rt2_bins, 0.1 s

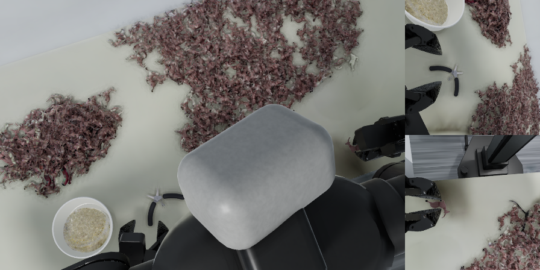R 108 -355 67, 3 25 -97, 99 -12 0, 18. L 110 198 68, 60 -24 -77, -37 -93 0, 55. Camera 85 64 1162, 17 -6 -98, -34 -94 0

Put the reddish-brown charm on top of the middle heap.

0 128 128 128 128 128 128 255 127 129 133 129 128 128 0
